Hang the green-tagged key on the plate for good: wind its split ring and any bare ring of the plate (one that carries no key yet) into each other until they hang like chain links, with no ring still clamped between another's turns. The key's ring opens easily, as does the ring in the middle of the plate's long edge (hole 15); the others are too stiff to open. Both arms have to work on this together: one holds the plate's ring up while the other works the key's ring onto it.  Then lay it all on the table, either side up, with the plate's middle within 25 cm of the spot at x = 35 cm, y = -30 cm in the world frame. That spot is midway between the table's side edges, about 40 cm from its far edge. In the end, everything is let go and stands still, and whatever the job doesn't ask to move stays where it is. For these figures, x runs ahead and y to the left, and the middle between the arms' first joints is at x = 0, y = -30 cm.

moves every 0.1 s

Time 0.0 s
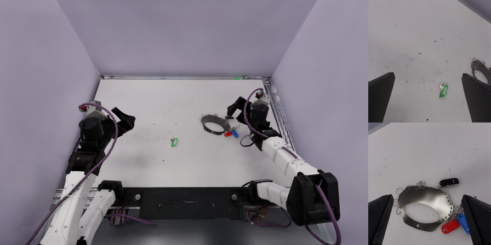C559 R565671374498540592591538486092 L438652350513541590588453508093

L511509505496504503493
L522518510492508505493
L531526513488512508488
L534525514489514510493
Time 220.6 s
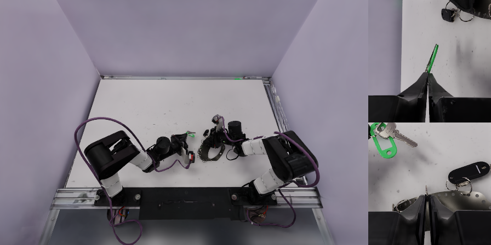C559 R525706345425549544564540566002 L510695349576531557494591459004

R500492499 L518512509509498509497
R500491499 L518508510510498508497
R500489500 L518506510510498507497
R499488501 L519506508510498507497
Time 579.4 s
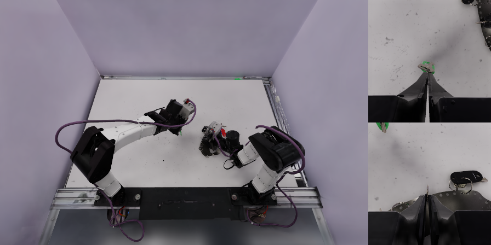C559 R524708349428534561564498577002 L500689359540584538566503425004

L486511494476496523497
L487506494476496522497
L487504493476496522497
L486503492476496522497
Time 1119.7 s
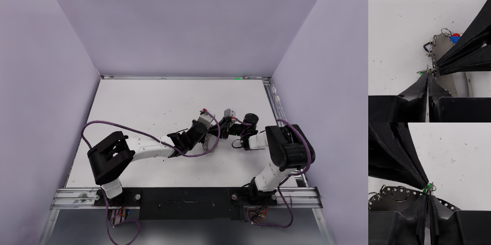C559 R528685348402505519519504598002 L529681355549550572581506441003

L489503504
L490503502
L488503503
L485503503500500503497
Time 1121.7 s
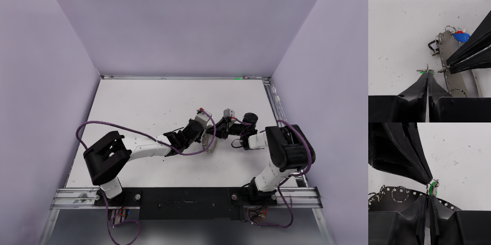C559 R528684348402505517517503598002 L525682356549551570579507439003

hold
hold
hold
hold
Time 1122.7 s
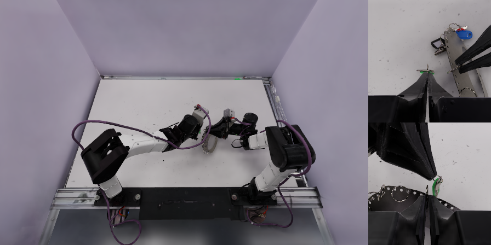C559 R528684348402505517518503598002 L523683358556555563574502433003

L507498486492526497497
L507497485491526497497
L508496485491527496497
L509493486492527495497
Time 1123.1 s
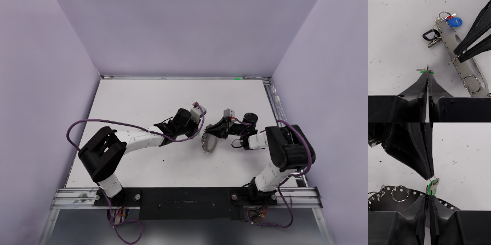C559 R528684348402505517518503598002 L522685357565559548563494422003

L510492487492527495497
L510495486492528495497
L510499486491528496497
L509505485490528497497
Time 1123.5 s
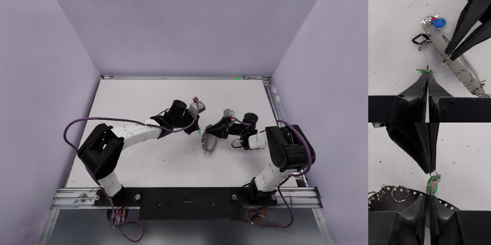C559 R528684348402505518518503598002 L523681357577557529544486411003

L507508484489528497497
L506508482489528497497
L505506482489528497497
L505505482489528496497
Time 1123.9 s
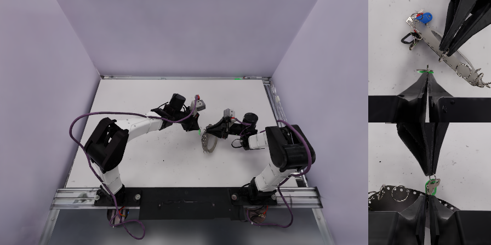C559 R528684348402505518518502598002 L524682356581558509526478406003

L504505482489528496497
L503506481488527496497
L502506480487527496497
L501505479489522497497
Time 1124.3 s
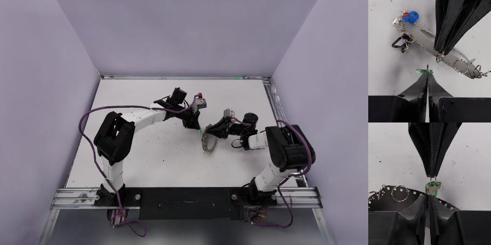C559 R528684348402505518518502598002 L525682356582556489507471404003

L500505479491516497497
L499504480492511498497
L501502483494508497497
L502502487494507497497
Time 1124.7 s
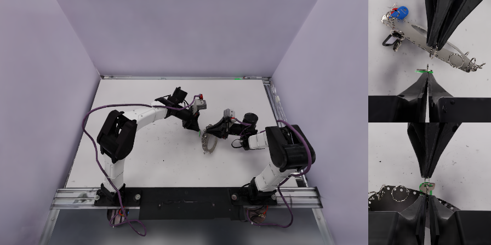C559 R528684348402505518518502598002 L524683354581556482501468405003

L503501489495506497497
L502502490495505497497
L502501493497504498497
L502500496498502498497
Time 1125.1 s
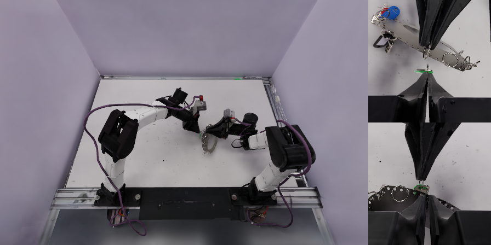C559 R528684348402505518518502598002 L524683351581553476496465407003

L501499498
hold
hold
hold
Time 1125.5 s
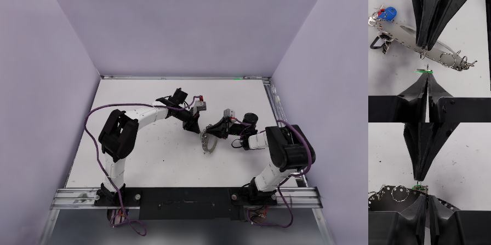C559 R528684348402505518518502598002 L524683351582552475495464407003

hold
R497501500 L498500502
R494500501 L495501503
R491500501 L493502503
R490500502 L491502504
R487500502 L490502503
R486499502 L489503502
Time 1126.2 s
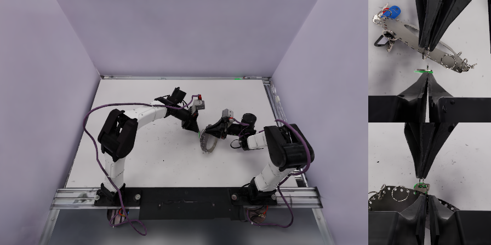C559 R526685349402506519519503598002 L523683353582552476495465407003

R489497502 L491503499
R489495503 L490503498
R489494504 L490504498
R490494504 L491504497
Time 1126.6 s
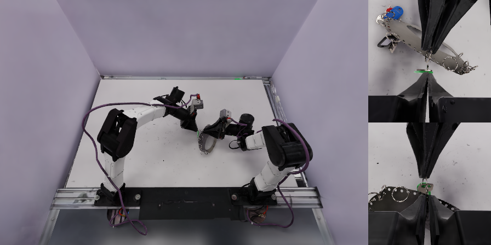C559 R524686349402506519520504598002 L521683354582552477495465406003

R492494504 L492503497
R494494504 L494503496
R494493504 L495503496
R494493504 L495503496
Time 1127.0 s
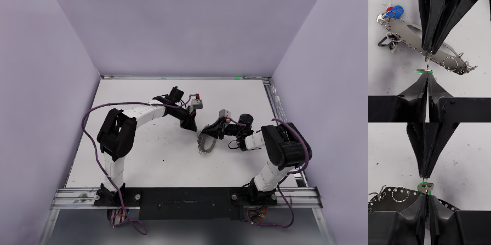C559 R523686349402506519520504598002 L521683354582552476495465406003

R495493503 L495503496
R496494503 L496502496
R498496502 L497502495
L498501496
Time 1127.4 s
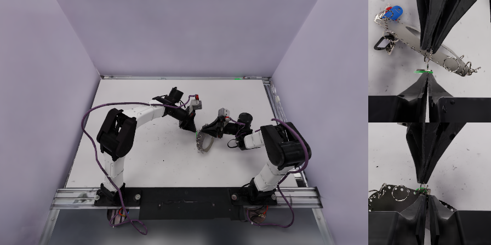C559 R522685349402505518519502598002 L520684353582552476495464407003

L499499498
L500497500
L501496501
L501496501
L501496501
L501496501
L501496501
L501496501
L501496501
L502495501
L504494501
L505492501
L507492501
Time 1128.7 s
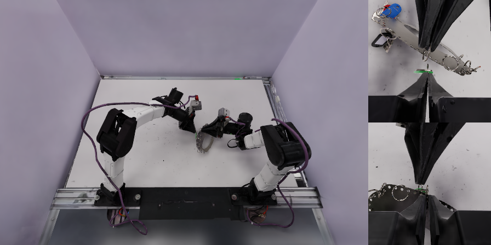C559 R522684350402505518519502598002 L519685353581553475495463407003

L506492502
L505492502
L504494502
L504495501
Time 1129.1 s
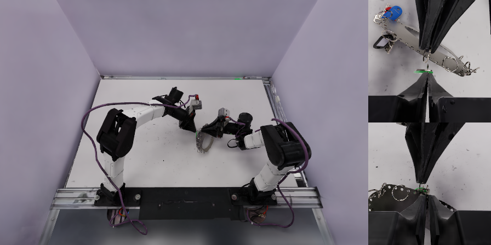C559 R522684350402505518519502598002 L520684353582552476495464407003

L504495501
L504495502
L503496502
L502498501
hold
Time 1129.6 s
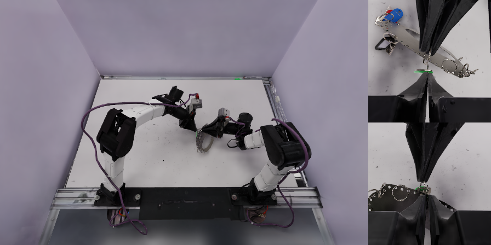C559 R522684350402505519519502598002 L520683354582552476496464407003

hold
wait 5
L502502500
L503504500
L503504500
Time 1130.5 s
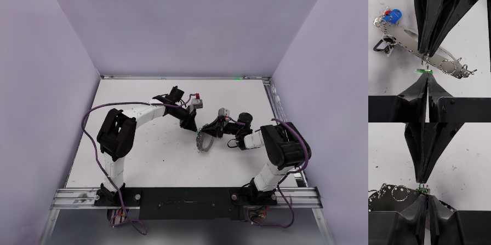C559 R522684350402505519519502598002 L521682353582552476495464407003

L502504501
L501504501
L501504501
L501505501
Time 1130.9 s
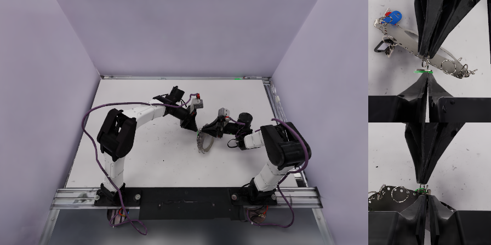C559 R522684350402505519519503598002 L521682353582552476495464407003

L500505500
L500505500
L499505500
L499505500
L499505499
L499505500
L499504500
L499504500
L499504499
R500499499 L499504499
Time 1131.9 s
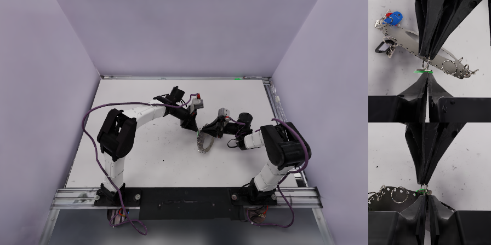C559 R522685350402505519519503598002 L522683354582552476495465406003

R500498499 L499504500
R500497499 L499502500
R501496499 L499502500
R501496499
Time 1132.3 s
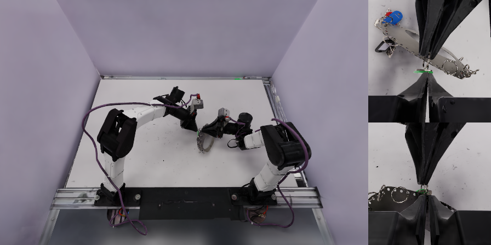C559 R522685349402505519519503598002 L522683353582552476495465406003

R500495499
R500495499
R500494499
R500494500
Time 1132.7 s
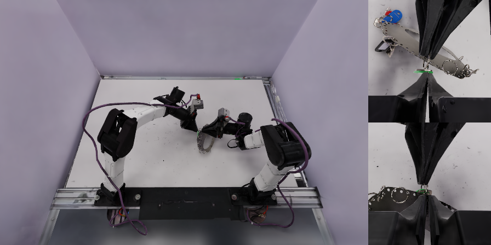C559 R522685349402506519519504598002 L522683353582552476496465407003

R500494499
R500494499
R500494500
R500495500
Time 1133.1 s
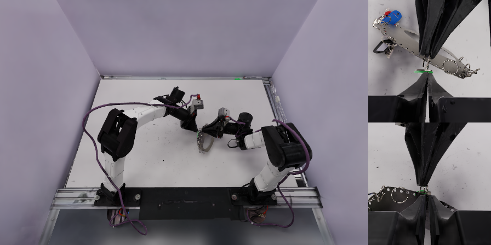C559 R522684349402505519519504598002 L522683353582552476495464407003

R499497499
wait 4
R500499499
R500500498
R500499498
R500500498
R500500498
R500500498
R500500498
R500500498
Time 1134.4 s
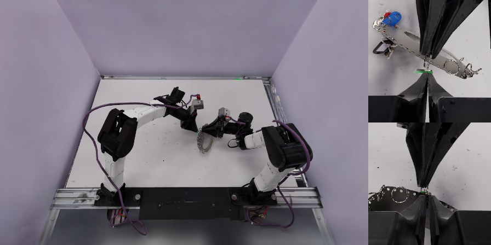C559 R522684349402505519519503598002 L522683353582552476495464407003

hold
R500501498
R500503498
R500504499
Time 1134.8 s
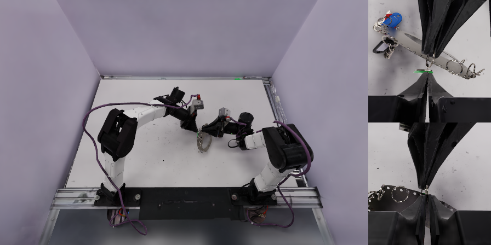C559 R522683349402504518518501598002 L522684353582553476496464407003

R500504499
R500504499
R500504499
R500504499
R500503500
R500503500
R500503500
R500503500
R500503500
R500503500
R500503500
R500503500
R500502500
R500502500
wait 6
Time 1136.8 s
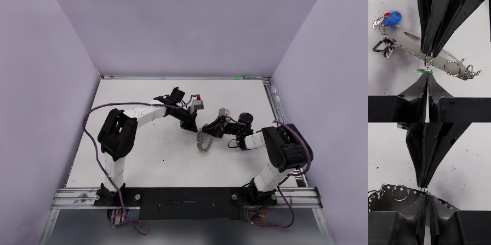C559 R522683349402505519519502598002 L521684353581553476496464407003

hold
hold
R499498499
R499497500
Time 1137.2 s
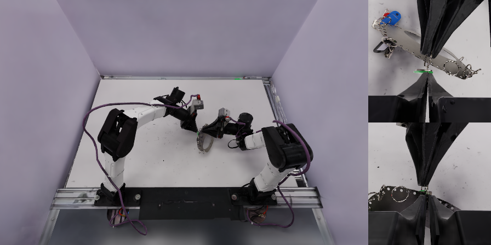C559 R522684349402506519520504598002 L522684353582552476495464407003

R499497500
R499497500
R499497500
R500497500
R500497500
R500497500
R500497500
R500498500
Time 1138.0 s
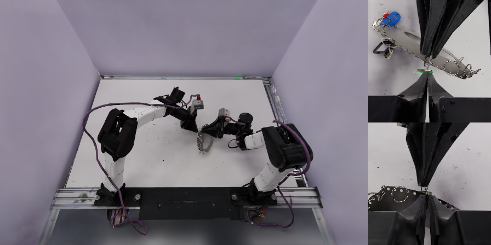C559 R522684349402505519519503598002 L522683353582552475495464407003

R500498500
hold
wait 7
R500499499 L500500502
R499499497 L500499504
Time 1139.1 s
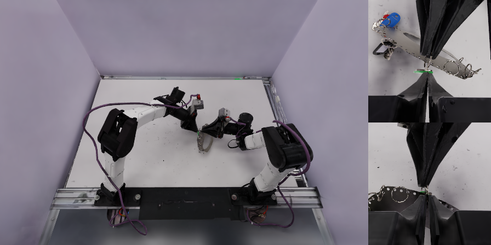C559 R522684349402505519519503598002 L522683353582552475495464407003

R499499497 L500499504
R499500497 L500500503
R500501497 L500501502
R500502497 L500502501
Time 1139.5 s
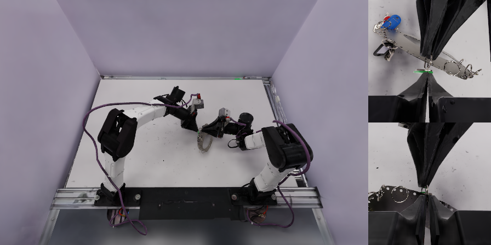C559 R522683349402504519519501598002 L522682353582552476495464407003

R500502497 L500502501
R500502497 L500502501
R500502497 L500502501
R500502497 L500502502
R500501497 L500502502
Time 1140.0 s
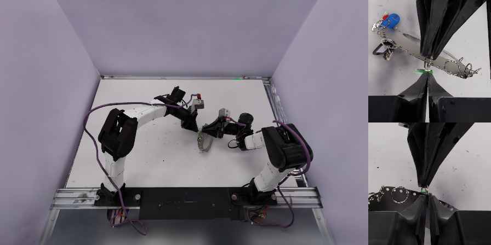C559 R522683349402505519519501598002 L522683353582552475495463407003

R499501498 L500501503
L500500503
L500500503
L500501503
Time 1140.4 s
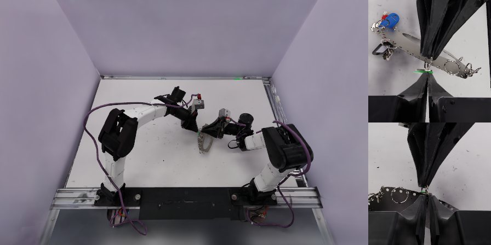C559 R522683348402505519519501598002 L522683353581552475495463407003

R499501498 L500500505
R499501497 L500500506
R499500497 L500499506
R499500497 L499499505
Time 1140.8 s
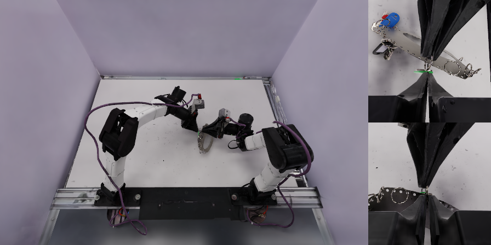C559 R522684349402505521521502598002 L522683353581552474495463407003

R499500496 L499499504
R499500496 L499499504
R499500496 L499499504
R499500496 L499499504
R499500497 L499499504
R499500497 L499499504
R499500497 L499499504
R499500497 L499499504
R499500497 L499499504
R499500497 L499499504
R499500497 L499500504
R499500496 L499499505
R500500495 L499498506
R500500495 L499499506
R500500496 L499499506
